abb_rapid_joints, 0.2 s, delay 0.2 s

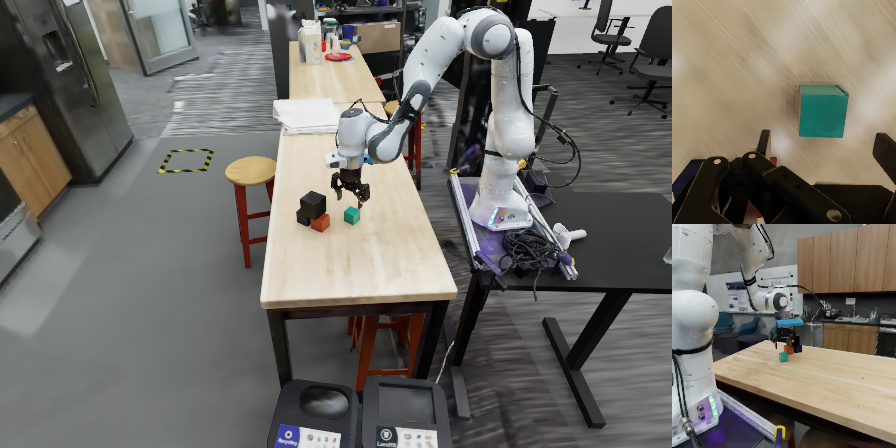R joints -4 12 9 -136 -3 150 -49, 504 48 77, 0 0 -100, -83 56 0, 88. Camera 492 1149 873, 4 -78 -63, -100 -6 0
MoveAbsJ [-4.3,11.7,9.4,-136.2,-3.3,149.7,-48.9], vmax, fine, tool0;
g_MoveTo 87.9;

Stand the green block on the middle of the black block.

MoveAbsJ [-5.2,9.9,9.9,-138.3,-3.1,150.1,-49.9], vmax, fine, tool0;
g_MoveTo 88.4;
